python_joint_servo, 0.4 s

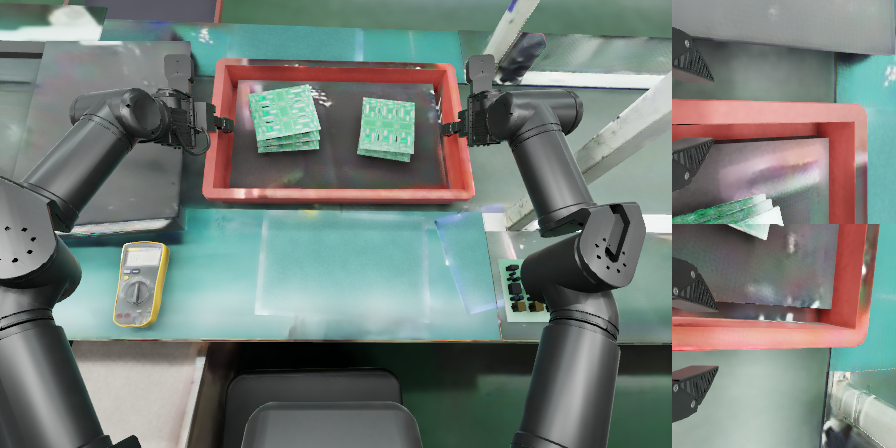R joints -87 -29 80 -38 -88 60 -16, 711 -349 83, 47 -12 -87, 2 -99 15, 52. L joints 81 149 71 -50 128 47 28, 699 260 82, 46 2 -89, 2 -100 -1, 53. Camera 165 7 869, 35 -5 -94, 0 -100 5
right.servo_j([-1.525, -0.511, 1.391, -0.663, -1.535, 1.044, -0.279])
right.gripper.move(0.052)
left.servo_j([1.414, 2.592, 1.245, -0.881, 2.230, 0.817, 0.493])
left.gripper.move(0.053)

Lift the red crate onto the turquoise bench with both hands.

right.servo_j([-1.511, -0.449, 1.433, -0.551, -1.480, 0.995, -0.184])
left.servo_j([1.448, 2.629, 1.231, -0.819, 2.204, 0.796, 0.445])
left.gripper.move(0.052)
